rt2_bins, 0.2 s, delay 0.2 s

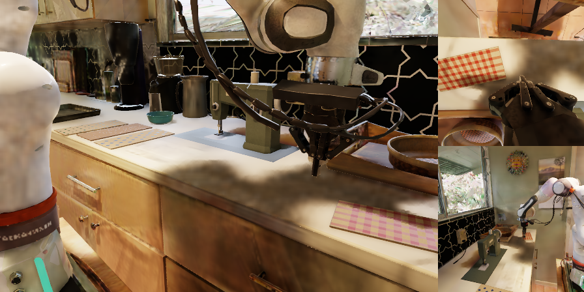R 465 -268 65, -1 2 -100, -12 99 2, 0. Camera -74 -563 293, 65 70 -29, 73 -68 0

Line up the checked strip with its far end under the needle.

0 130 112 127 127 129 136 255
